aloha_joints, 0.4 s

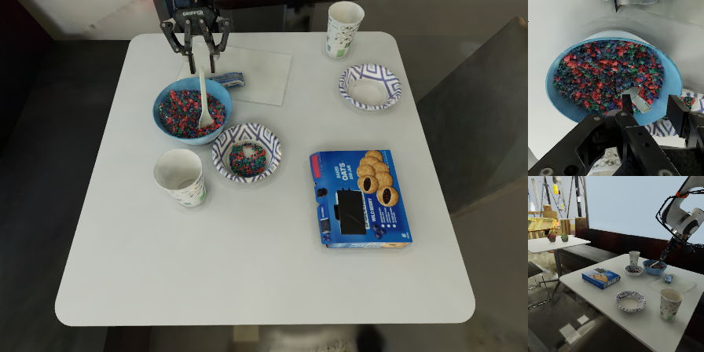R joints -14 27 -15 -124 82 163 -98, 527 -316 126, 46 -4 -88, 10 100 1, 39. Camera 1027 -247 580, -45 5 -89, 13 99 0
[-0.239, 0.466, -0.260, -2.166, 1.431, 2.848, -1.715, 0.44]

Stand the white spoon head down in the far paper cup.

[-0.247, 0.506, -0.249, -2.131, 1.459, 2.852, -1.739, 0.45]
